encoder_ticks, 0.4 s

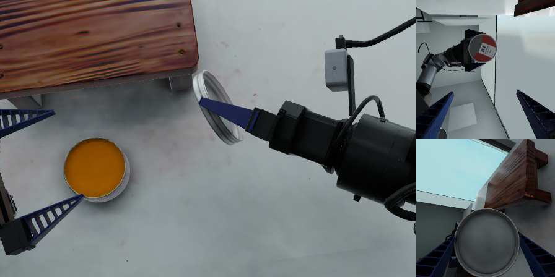R joints -24 -60 53 -118 -62 -1 -34, 367 -12 200, 56 79 -23, 12 -35 -93, 97. L joints -5 31 14 -80 124 91 7, 322 178 231, 26 -97 0, 97 26 0, 103. Camera 171 29 857, 23 -3 -97, -13 -99 0
1772,1365,2647,710,1342,2038,1661,97,1996,2404,2202,1139,3459,3080,2131,103

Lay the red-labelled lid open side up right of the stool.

1780,1329,2584,708,1408,2163,1608,57,2003,2421,2183,1136,3479,3063,2139,103
